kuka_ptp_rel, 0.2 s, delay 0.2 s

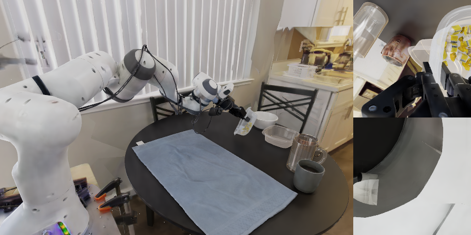R joints 36 75 -44 -57 -12 145 52, 883 77 161, 56 -55 -61, 38 83 -41, 17. Camera 51 -501 582, 51 76 -40, 83 -56 1

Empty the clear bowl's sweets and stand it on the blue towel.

PTP_REL {A1 2.87, A2 2.48, A3 -4.02, A4 -1.16, A5 -2.14, A6 -0.82, A7 4.62}
GRIP(0.3)
